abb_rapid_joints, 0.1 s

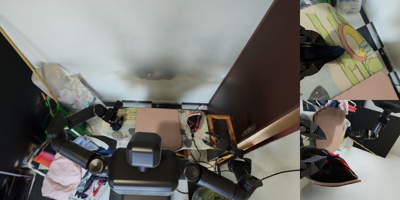R joints 64 -67 -25 -87 -70 -65 74, 254 -408 137, 44 90 -3, 85 -40 35, 42. L joints 77 113 73 -117 131 58 44, 391 234 30, 22 -11 -97, -47 -88 0, 30. Camera -135 -25 1252, 52 1 -86, 4 -100 1
T_ROB_R: MoveAbsJ [64.5,-66.9,-25.2,-86.8,-70.5,-65.4,73.9], vmax, fine, tool0;
T_ROB_R: g_MoveTo 42.4;
T_ROB_L: MoveAbsJ [76.8,113.4,72.6,-116.8,130.5,57.9,43.9], vmax, fine, tool0;
T_ROB_L: g_MoveTo 30.1;

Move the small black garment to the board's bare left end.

T_ROB_R: MoveAbsJ [65.9,-66.1,-25.6,-87.1,-69.7,-65.1,73.5], vmax, fine, tool0;
T_ROB_R: g_MoveTo 43.7;
T_ROB_L: MoveAbsJ [74.7,113.9,69.5,-116.7,130.3,57.1,42.7], vmax, fine, tool0;
T_ROB_L: g_MoveTo 68.1;
